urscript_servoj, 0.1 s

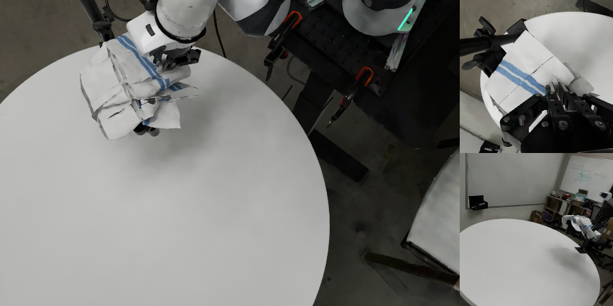R joints -37 10 0 -152 -33 178 -28, 407 -252 241, 21 -18 -96, -40 88 -25, 9. Camera 618 99 1315, -14 -11 -98, -64 77 0
servoj([-0.6456, 0.1663, -0.0066, -2.6560, -0.5772, 3.1012, -0.4918])
rq_move(227)

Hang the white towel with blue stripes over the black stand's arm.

servoj([-0.6143, 0.2068, -0.0293, -2.6248, -0.5977, 3.1241, -0.4579])
rq_move(255)
